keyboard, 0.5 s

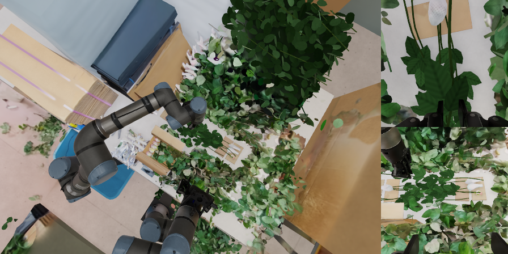R 38 760 -153, 26 87 41, 84 0 -54, 87. L 38 1044 147, 0 99 -14, 66 10 74, 22. Camera 1186, 0 99 12, 100 0 0

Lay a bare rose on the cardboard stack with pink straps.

L> f1 x1
